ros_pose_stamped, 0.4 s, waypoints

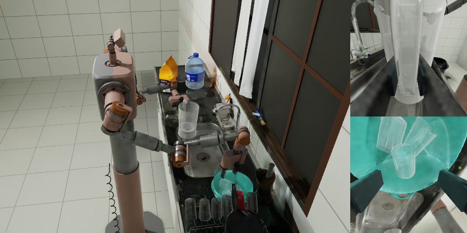R 571 -395 240, -16 0 -99, -91 -39 14, 78. L 438 268 247, 14 -99 0, -99 -14 3, 20. Camera 111 -1550 1445, 12 82 -56, 99 -14 0
right_pose: {position: {x: 0.5711, y: -0.3951, z: 0.2404}, orientation: {x: 0.832, y: -0.550, z: -0.066, w: 0.041}}
right_gripper: {position: 0.0779}
left_pose: {position: {x: 0.4383, y: 0.2682, z: 0.2468}, orientation: {x: 0.543, y: -0.453, z: 0.527, w: 0.471}}
left_gripper: {position: 0.0196}

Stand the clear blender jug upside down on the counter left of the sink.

right_pose: {position: {x: 0.5727, y: -0.3956, z: 0.2428}, orientation: {x: 0.832, y: -0.549, z: -0.064, w: 0.039}}
left_pose: {position: {x: 0.4554, y: 0.2913, z: 0.2557}, orientation: {x: 0.628, y: -0.252, z: 0.479, w: 0.559}}
left_gripper: {position: 0.0000}
